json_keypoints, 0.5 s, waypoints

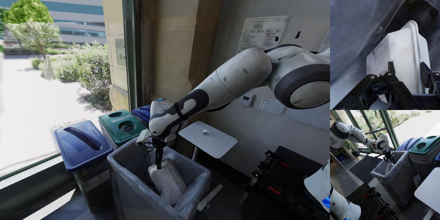R 572 348 131, -17 9 -98, 68 -71 -18, 41. Camera 198 686 698, 65 -61 -44, -66 -75 6
{"arm": {"points": [591.4, 337.5, 248.5, 550.6, 369.5, 136.0, 592.5, 326.1, 125.2]}}

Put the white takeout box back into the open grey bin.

{"arm": {"points": [583.8, 346.1, 136.9, 557.1, 367.8, 21.4, 571.7, 352.7, 17.2]}}
